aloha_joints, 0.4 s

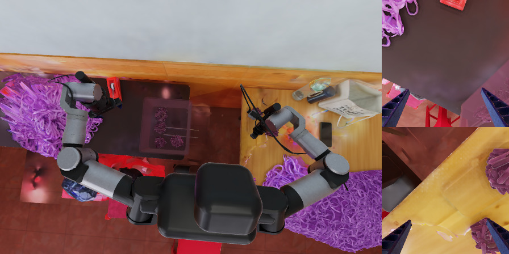R joints -53 -73 62 -100 -82 72 -100, 322 -313 82, -5 8 -100, 76 -65 -9, 103. L joints -43 84 -33 -71 87 93 58, 337 515 199, -7 4 -100, 55 -83 -7, 102. Camera 195 70 1154, 10 1 -100, 8 -100 0
[-0.750, 1.464, -0.576, -1.240, 1.511, 1.615, 1.010, 0.99, -0.927, -1.283, 1.086, -1.748, -1.430, 1.254, -1.749, 1.00]

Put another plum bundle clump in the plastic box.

[-0.750, 1.464, -0.576, -1.240, 1.511, 1.615, 1.010, 1.00, -0.766, -1.388, 0.999, -1.563, -1.467, 1.136, -1.995, 1.00]
